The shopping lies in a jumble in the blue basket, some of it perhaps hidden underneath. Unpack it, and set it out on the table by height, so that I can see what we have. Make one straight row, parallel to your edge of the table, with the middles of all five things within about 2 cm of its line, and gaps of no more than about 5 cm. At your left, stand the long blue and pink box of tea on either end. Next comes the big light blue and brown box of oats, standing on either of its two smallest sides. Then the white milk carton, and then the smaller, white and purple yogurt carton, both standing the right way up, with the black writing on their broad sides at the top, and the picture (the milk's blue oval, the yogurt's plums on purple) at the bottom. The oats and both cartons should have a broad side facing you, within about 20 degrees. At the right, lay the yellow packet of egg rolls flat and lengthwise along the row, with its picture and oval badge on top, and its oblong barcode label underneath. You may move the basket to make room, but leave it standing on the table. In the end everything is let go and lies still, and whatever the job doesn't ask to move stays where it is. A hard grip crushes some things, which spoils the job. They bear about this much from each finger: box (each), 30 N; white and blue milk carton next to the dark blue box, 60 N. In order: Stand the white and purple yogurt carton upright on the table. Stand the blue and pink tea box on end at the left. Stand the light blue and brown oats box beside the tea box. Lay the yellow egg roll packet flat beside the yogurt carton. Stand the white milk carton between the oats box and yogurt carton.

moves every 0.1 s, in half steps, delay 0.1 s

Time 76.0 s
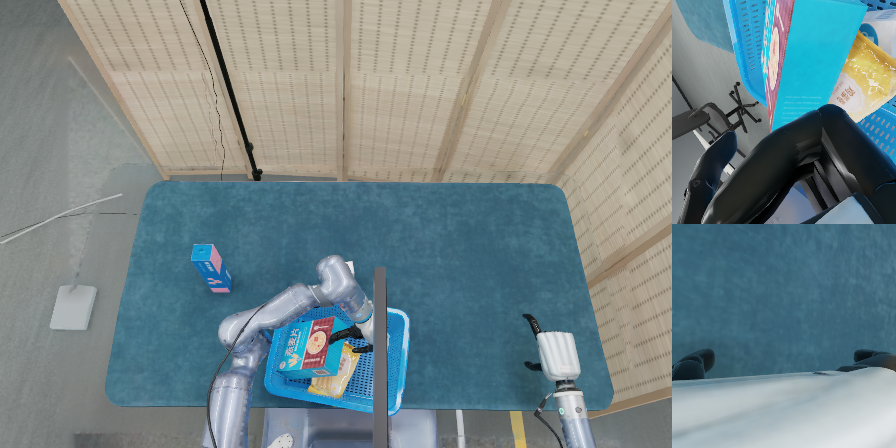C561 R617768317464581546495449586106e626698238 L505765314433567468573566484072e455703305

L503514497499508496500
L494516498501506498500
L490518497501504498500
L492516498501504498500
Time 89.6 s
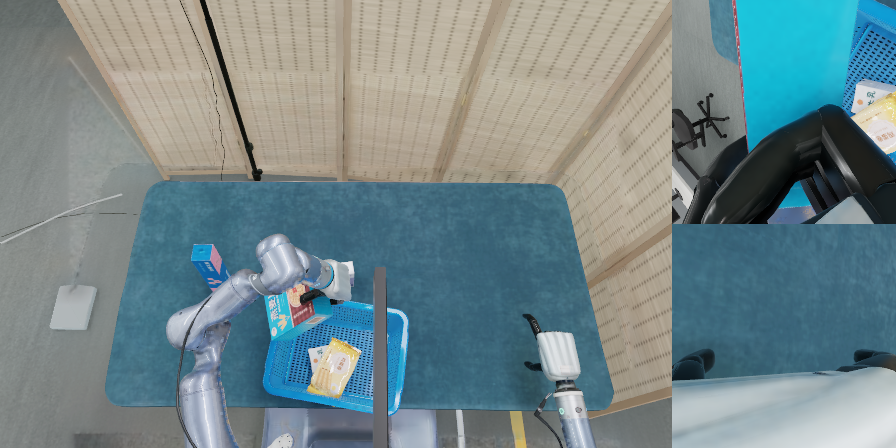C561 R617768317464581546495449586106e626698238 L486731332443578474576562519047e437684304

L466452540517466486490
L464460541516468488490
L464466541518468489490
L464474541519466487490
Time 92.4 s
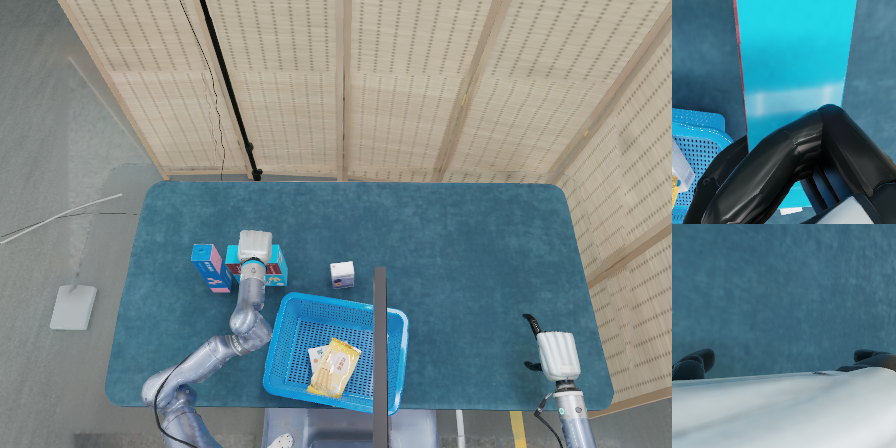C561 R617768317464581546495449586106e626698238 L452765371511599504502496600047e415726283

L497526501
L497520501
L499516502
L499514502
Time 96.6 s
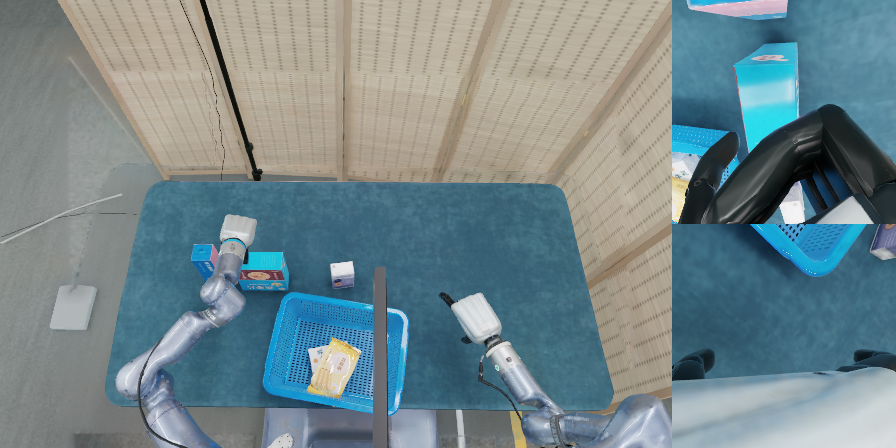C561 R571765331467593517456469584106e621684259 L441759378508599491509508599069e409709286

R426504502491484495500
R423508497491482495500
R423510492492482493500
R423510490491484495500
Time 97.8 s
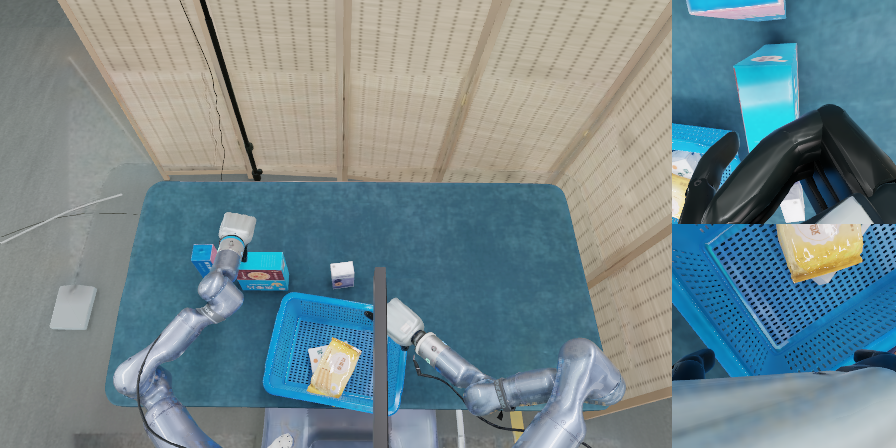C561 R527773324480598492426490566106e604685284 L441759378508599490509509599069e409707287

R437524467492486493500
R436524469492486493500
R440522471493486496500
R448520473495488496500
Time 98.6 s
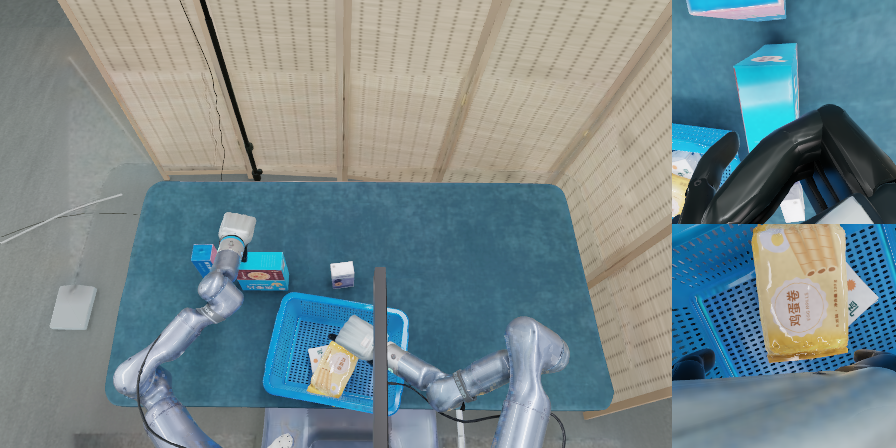C561 R509781314488598482416500555106e587688295 L441759378508599490509509599069e409707287

R482508492
R485506495499496497500
R483504493
R485504493500496500500
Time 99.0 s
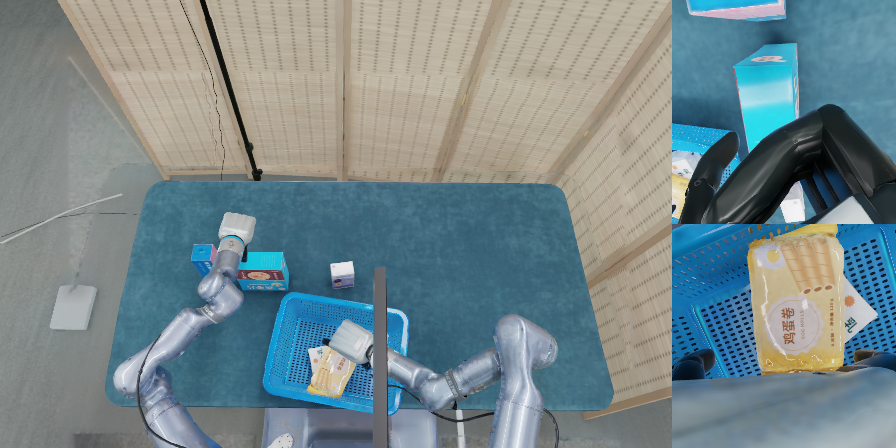C561 R506782312490597480415502553106e584689297 L441759378508599490509509599069e409707287

R485504493498496499500
R489502496
R490500497
R496500499
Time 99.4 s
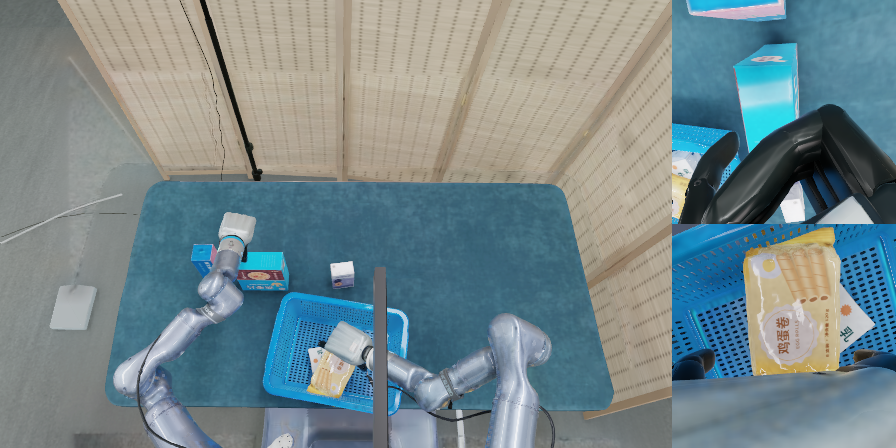C561 R504783311491597479414503551106e582689297 L441759378508599490509509599069e409707287

hold
hold
R497506501
R498512499
R499514497
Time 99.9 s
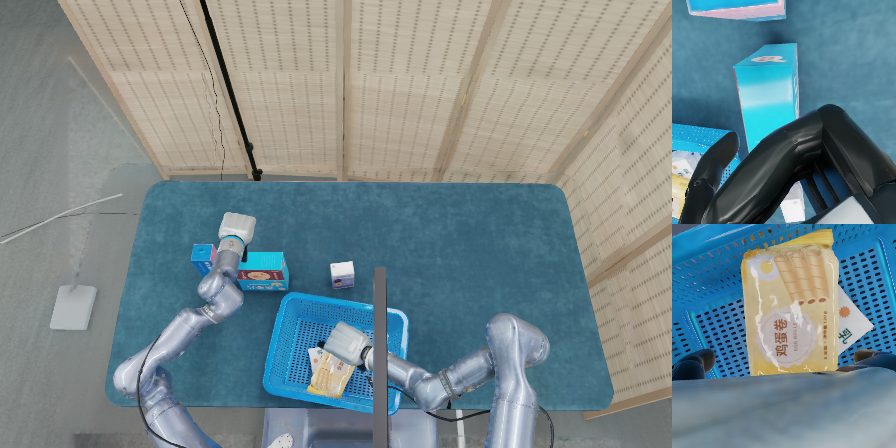C561 R503784311490597479414502551106e581690298 L441759378508599490509509599069e409707287

R501516498
R503514499
R503514497
R503516499
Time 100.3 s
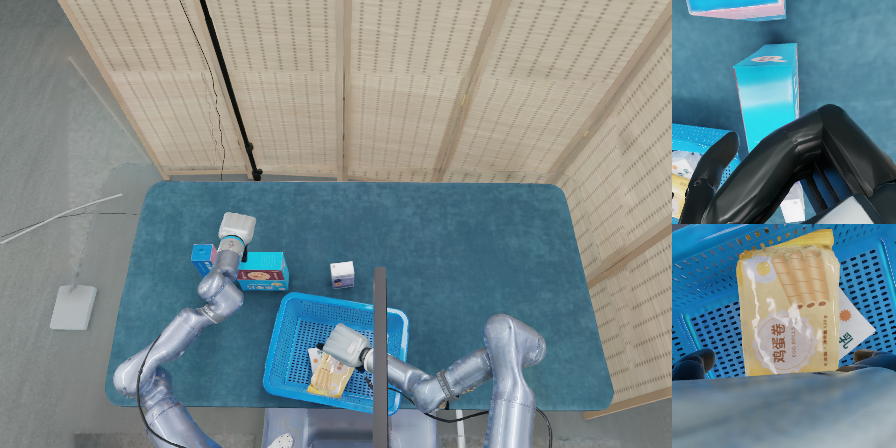C561 R503786311490597479414502551106e581693298 L441759378508599490509509599069e409707287

R501518498
R501518498
R503512499
R503512499
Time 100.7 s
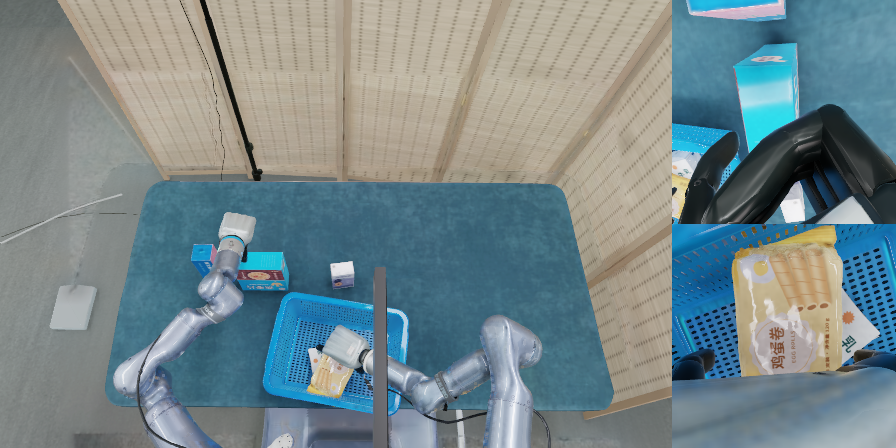C561 R502789311490597479414503551106e580696298 L441759378508599490509509599069e409707287

R503516499
R501518496
R501518496
R501514498
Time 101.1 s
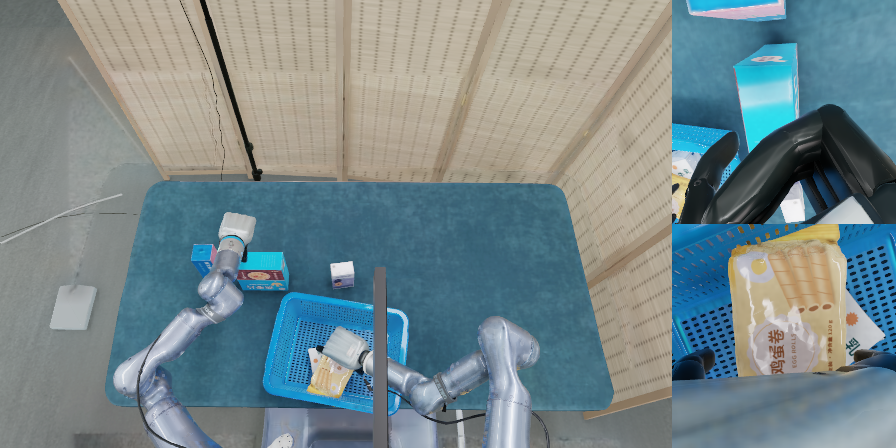C561 R502792310490597479414502551106e580698298 L441759378508599490509509599069e409707287

R503508499
R504504499
R503502499
hold
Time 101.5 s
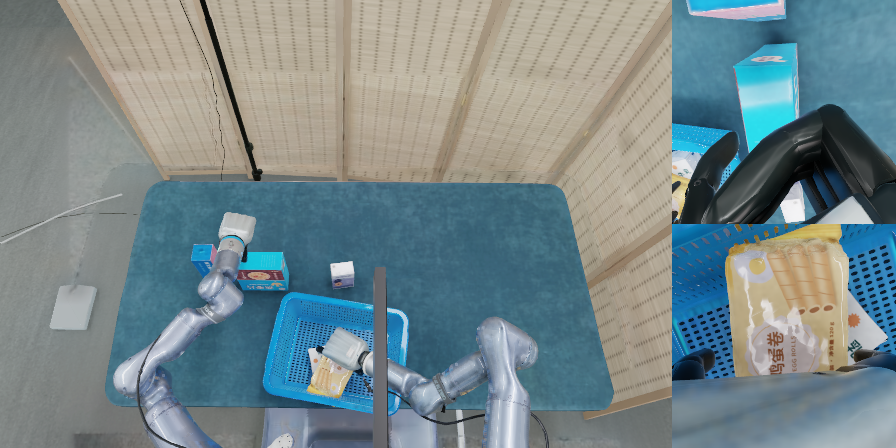C561 R502792310490597479414502551106e580699298 L441759378508599490509509599069e409707287

hold
R503502499501500498460
R503502499501500498460
R501500498500498500460
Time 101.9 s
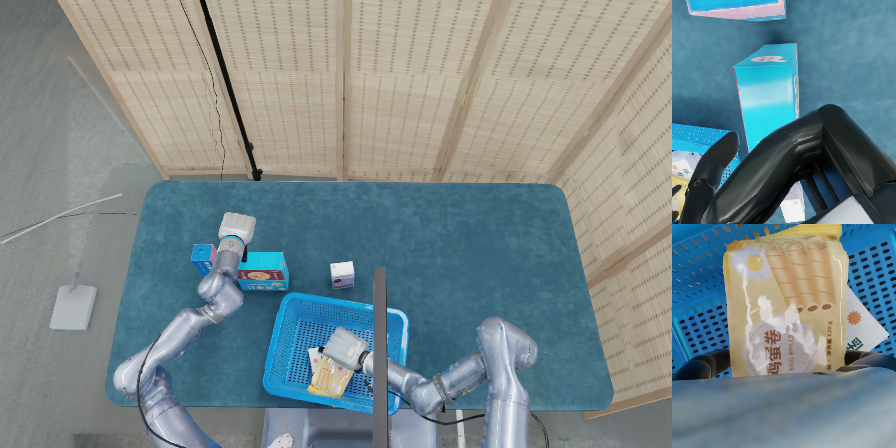C561 R503793311491598480414503552070e580699298 L441759378508599490509509599069e409707287

R499500497500498500460
R501500498500500500460
R502500501500500500460
hold
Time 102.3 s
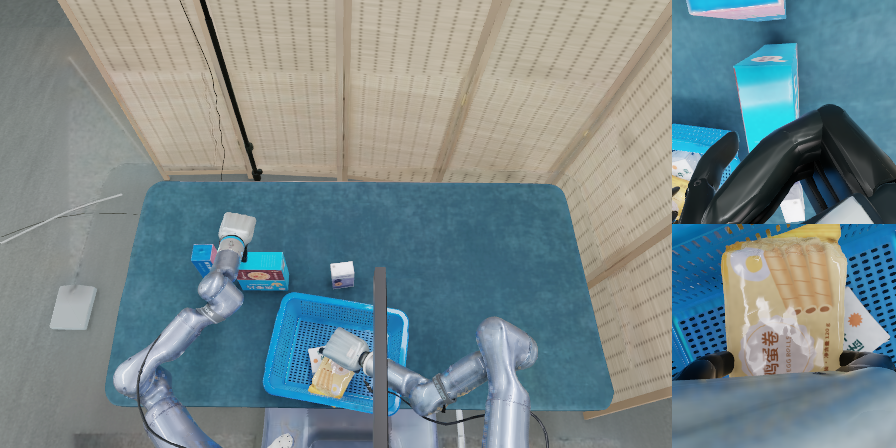C561 R503792310491597480414503551070e580699298 L441759378508599490509509599069e409707287

hold
hold
hold
R507478511500502500490
R515454519
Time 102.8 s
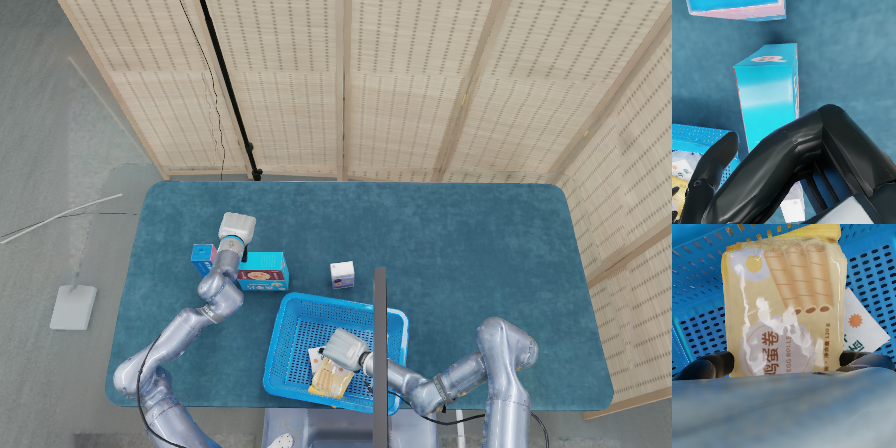C561 R504792310491597479414504551070e581696297 L441759378508599490509509599069e409707287

R537436535502510501490
R558434541502516501490
R567448540502518501490
R563458534502516501490
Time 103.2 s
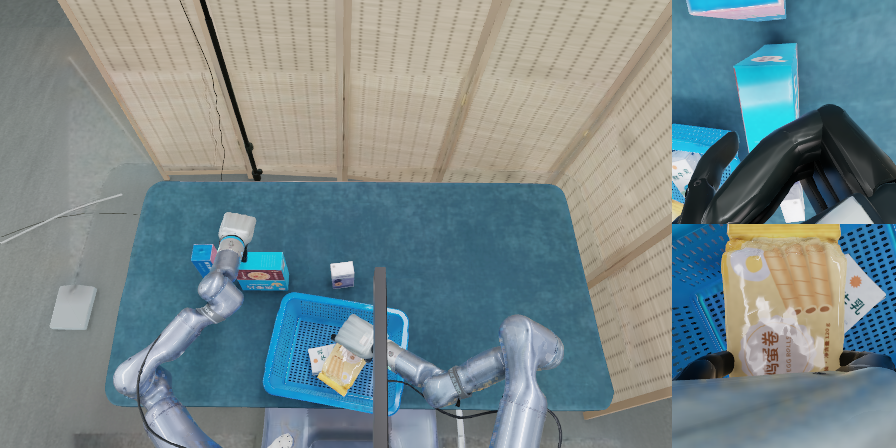C561 R514780318489597480419503559070e588685294 L441759378508599490509509599069e409707287

R558464529501514503490
R536476520501510503490
R538478520502510501490
R547470525499514502490
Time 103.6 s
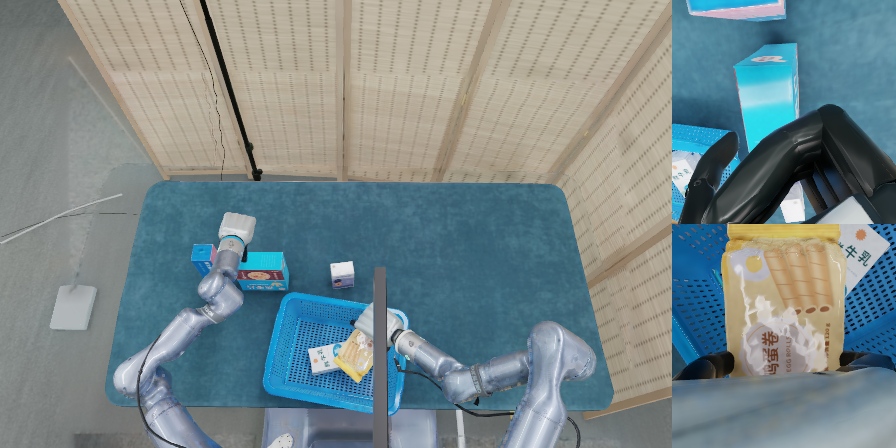C561 R523775321487597481424502565070e595678289 L441759378508599490509509599069e409707287

R560464536502518501490
R537476522502510501490
R535480523502510501490
R545474531500516500490
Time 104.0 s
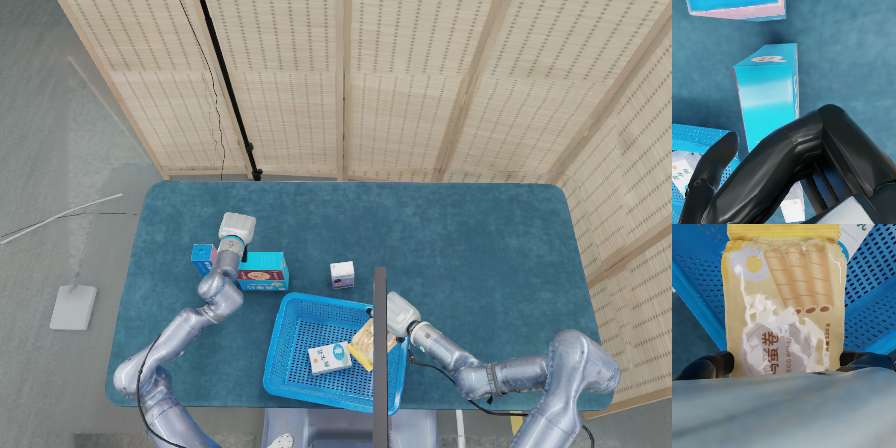C561 R532771326485597482430502572070e599673284 L441759378508599490509509599069e409707287

R560468544502520501490
R537478529502512501490
R536484532502514501490
R541482542501522503490
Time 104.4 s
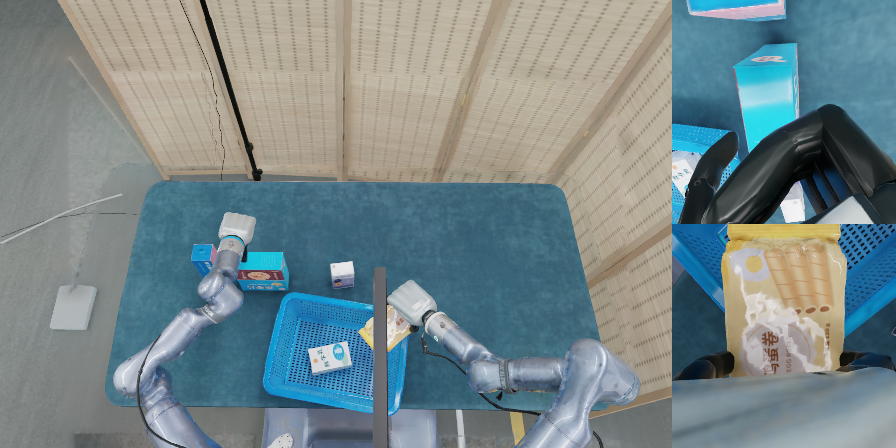C561 R541766332482597484439502579070e601668280 L441759378508599490509509599069e409707287

R552476554502526501490
R542486559502530501490
R533496567502532501490
R520500550502524501490
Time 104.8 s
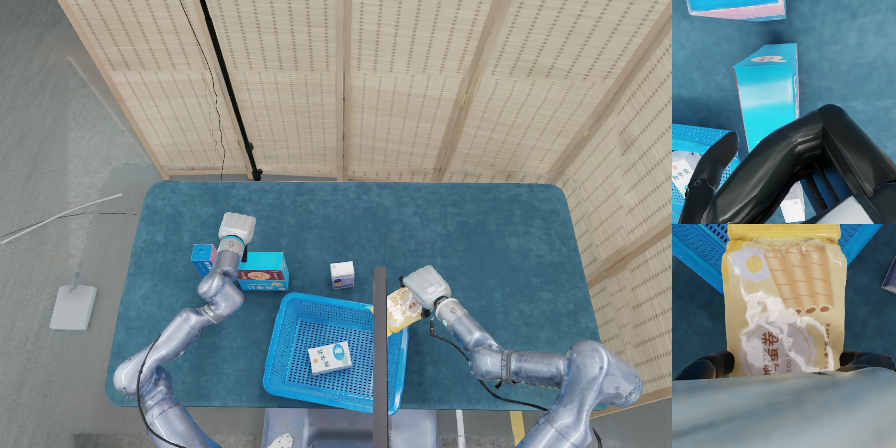C561 R551764344479597489457501591070e599666281 L441759378508599490509509599070e409707287

R503510551501524503490
R491524560501528503490
R490520551502524501490
R480526544500522500490
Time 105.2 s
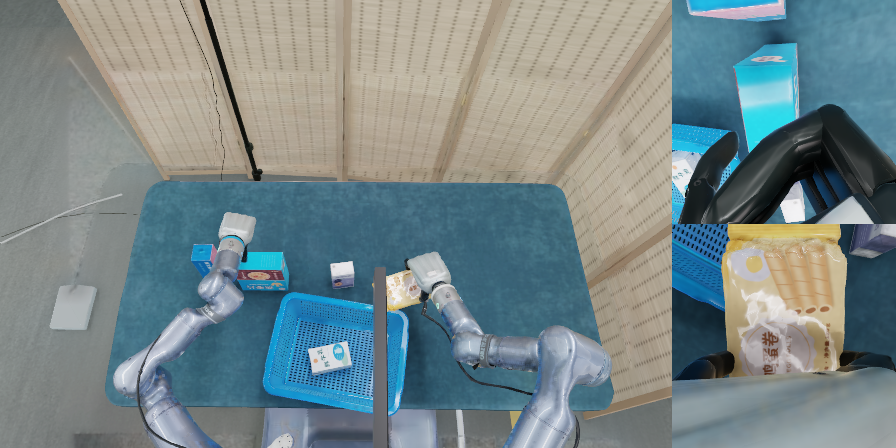C561 R551767355476597493474500597070e590670288 L441759378508599490509509599070e409707287

R474534550500524500490
R467538550501524503490
R467544546501522503490
R466552542500520500490
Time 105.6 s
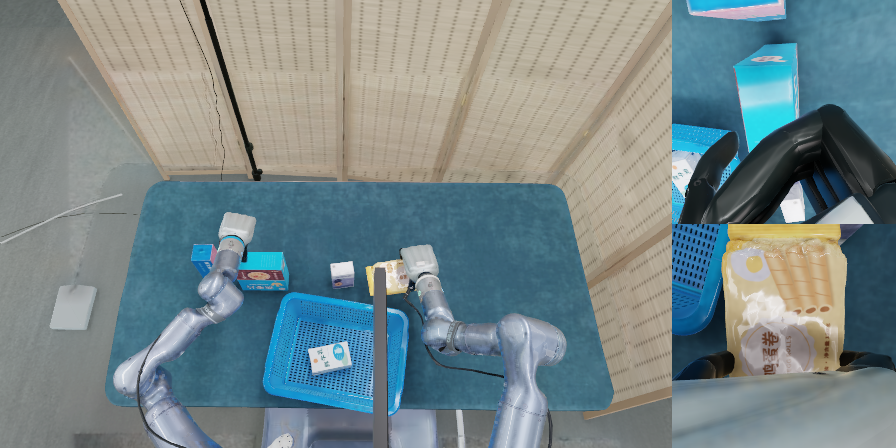C561 R547774363474597497489500599070e580676295 L441759378508599490509509599070e409707287

R465554539500518500490
R476534522500512500490
R486542510500506500490
R491554510
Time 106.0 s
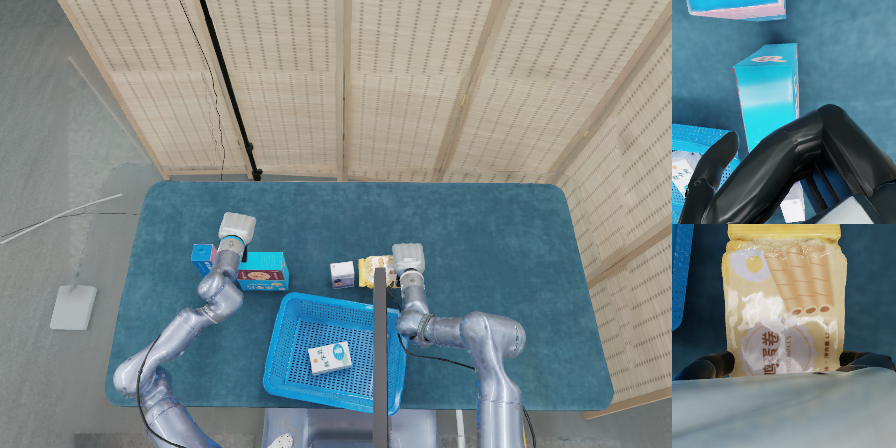C561 R542783370474597500500500600070e569687300 L441759378508599490509509599070e409707287

R492564504500502500490
R497552501
R498540499
R500532500
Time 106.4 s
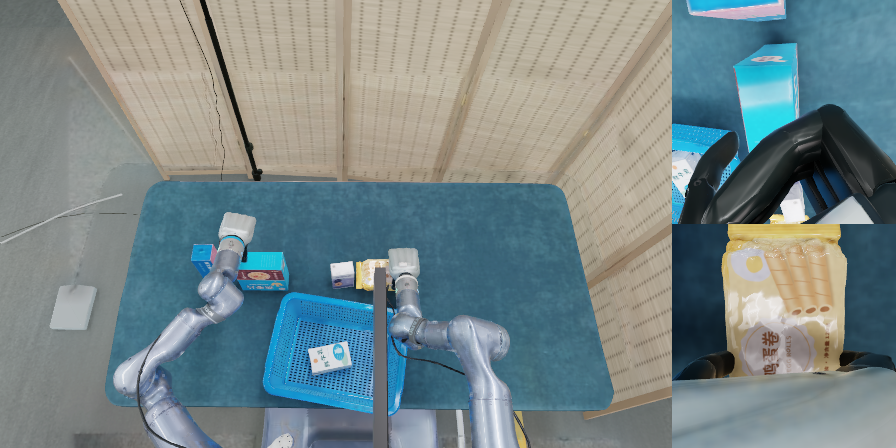C561 R541794371474597500501500600070e566697300 L441759378508599490509509599070e409707287

R500528500
R500524500
R500520500
R500516500
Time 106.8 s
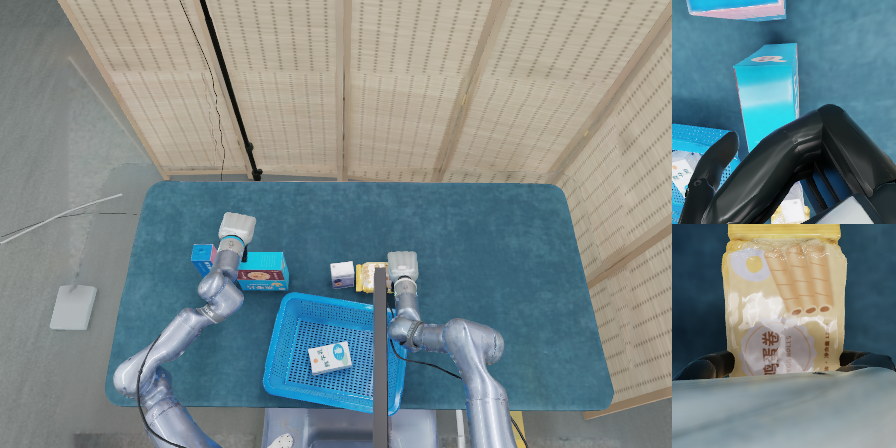C561 R541799371474597500501500600070e566701300 L441759378508599490509509599070e409707287

R500514500
R500516500
R500516500
R500510500
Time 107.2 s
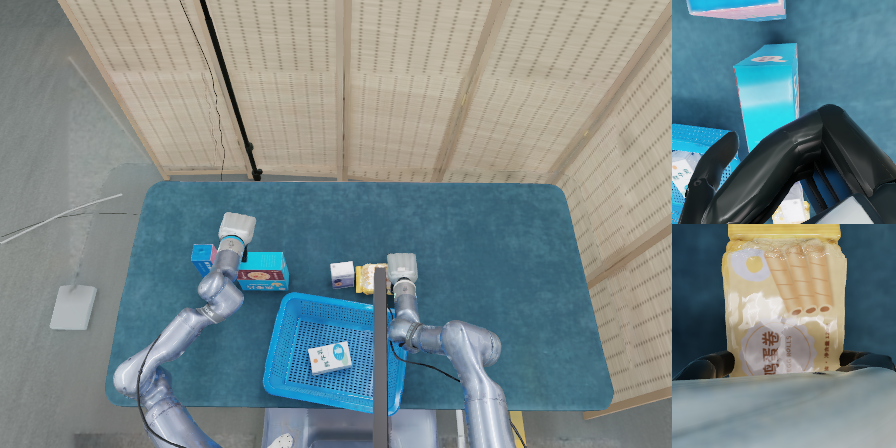C561 R541802371474597500501500600070e565704300 L441759378508599490509509599070e409707287

hold
hold
hold
R500504500501506492490
R501510498501512484490
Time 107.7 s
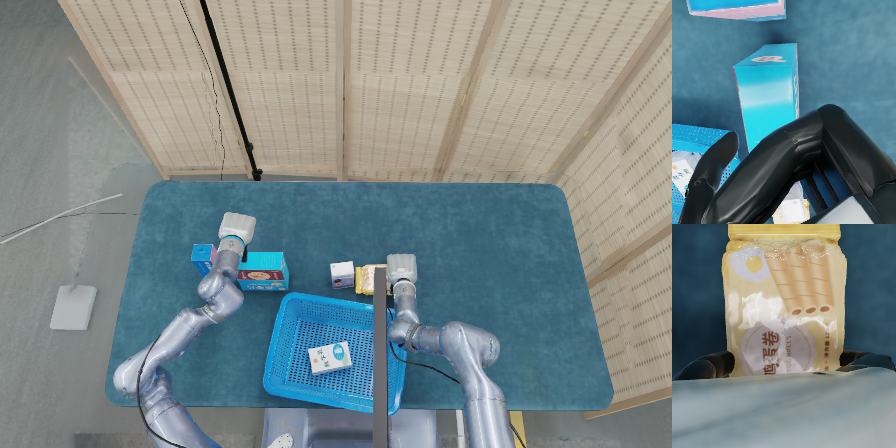C561 R542803371477597501503500600070e564706299 L441759378508599490509509599070e409707287

R495512496501508490490
R495514496
R500500500
R500500500500500500490
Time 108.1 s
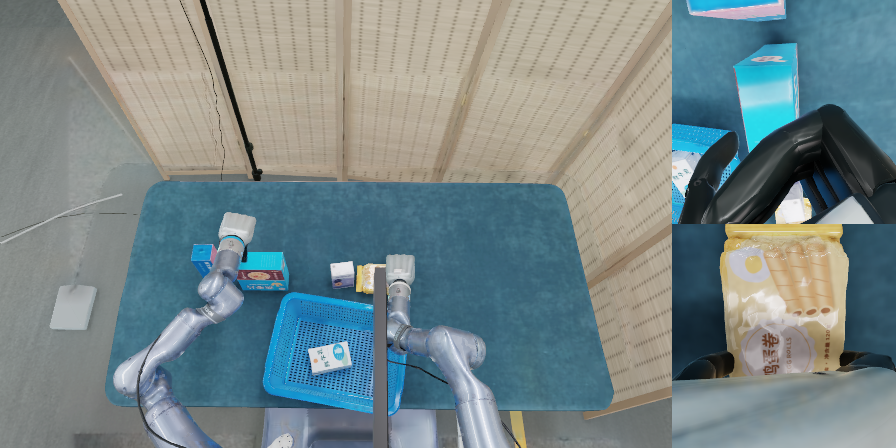C561 R542804371481598503506498600070e559708299 L441759378508599490509509599070e409707287

hold
hold
hold
hold
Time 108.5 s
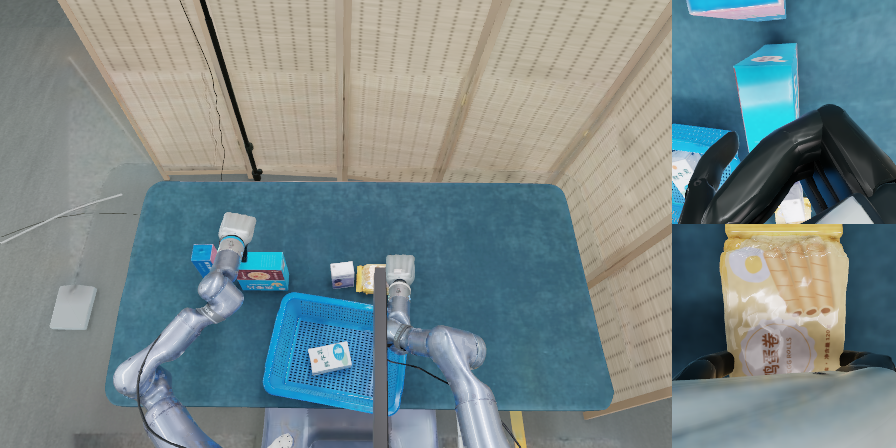C561 R542804371481598503506498600070e559708299 L441759378508599490509509599070e409707287

R500500500500500500540
R500500500500500500540
R500500500500500500532
R500500500500500500507
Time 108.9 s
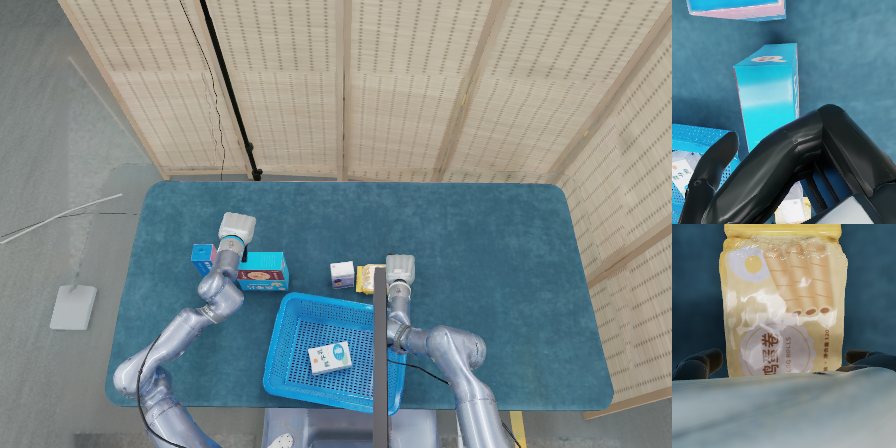C561 R542804371481598503506498600099e560708299 L441759378508599490509509599070e409707287

hold
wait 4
R503474499
R506450500
R504416495501498504500
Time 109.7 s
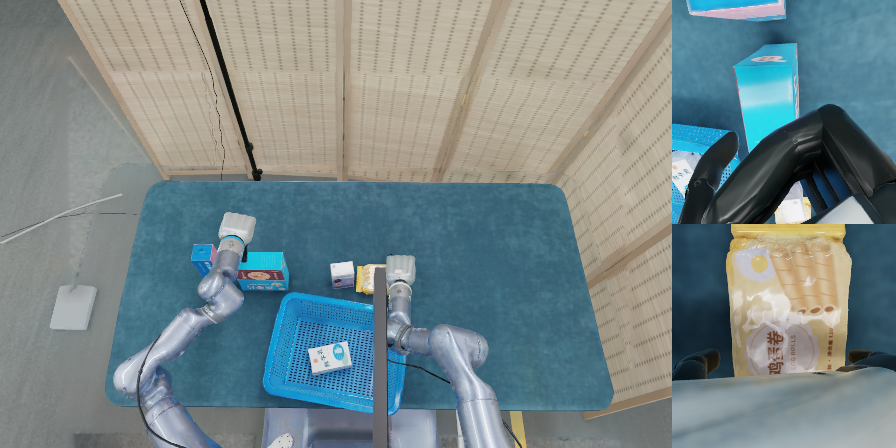C561 R542802370481598502506499600099e561705299 L441759378508599490509509599070e409707287

R497400484499496508500
R479400462497492516500
R462410442495490522500
R459434437493488521500
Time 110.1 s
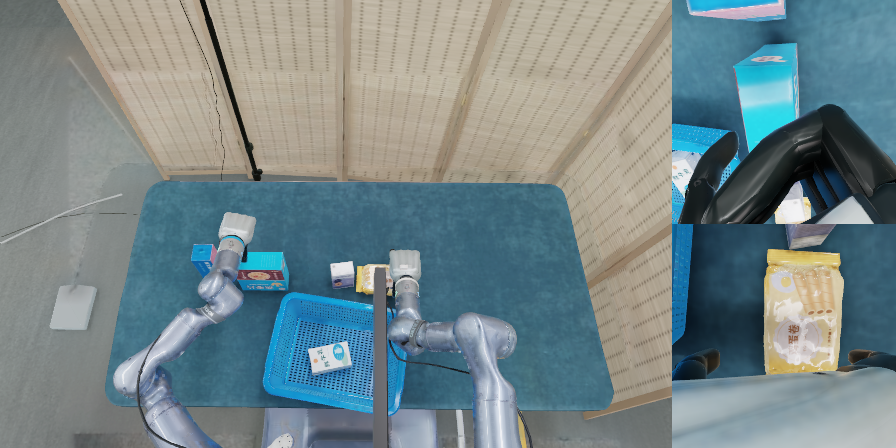C561 R538782362471596498501502600099e570687299 L441759378508599490509509599070e409707287

R467450445496490520500
R468460448496490520500
R479476466496492513500
R478484464496492513500
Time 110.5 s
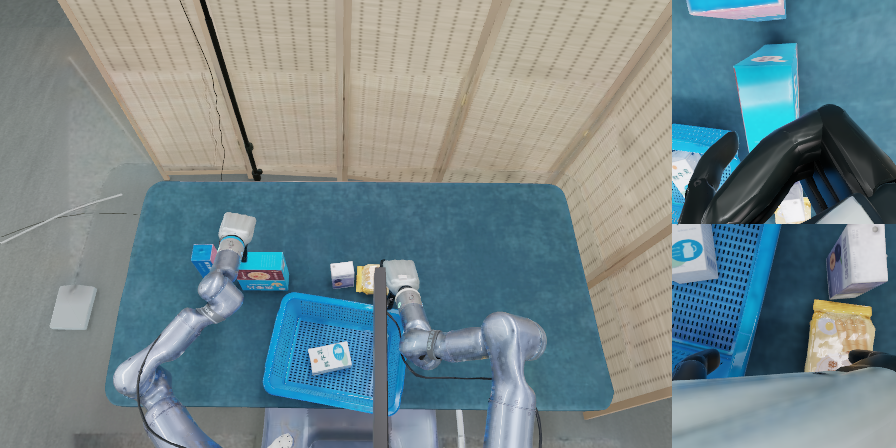C561 R532774353460591493493505600099e577679297 L441759378508599490509509599070e409707287

R470488449494492519500
R461488437493488521500
R478492464496492511500
R478504464496492513500
